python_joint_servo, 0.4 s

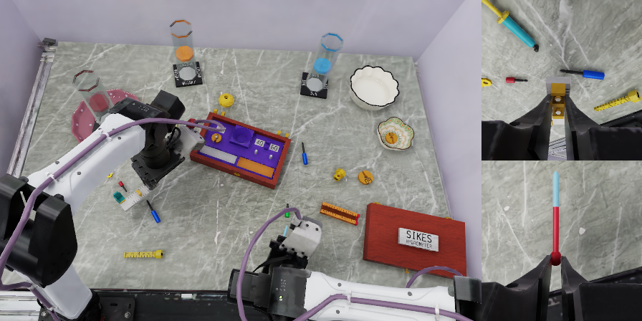R joints 80 82 49 -61 39 102, 115 -106 70, 61 -15 -77, -32 -94 -7, 9. L joints -24 106 81 -66 0 22, 285 188 81, -1 -1 -100, -73 -68 1, 13. Camera 11 12 851, 40 -4 -92, 1 -100 5
right.servo_j([1.404, 1.430, 0.857, -1.061, 0.684, 1.775])
right.gripper.move(0.009)
left.servo_j([-0.424, 1.850, 1.422, -1.151, 0.007, 0.388])
left.gripper.move(0.013)

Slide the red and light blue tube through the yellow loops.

right.servo_j([1.303, 1.777, 1.170, -0.661, 0.725, 1.305])
right.gripper.move(0.000)
left.servo_j([-0.461, 2.095, 1.764, -1.189, 0.057, -0.172])
left.gripper.move(0.000)
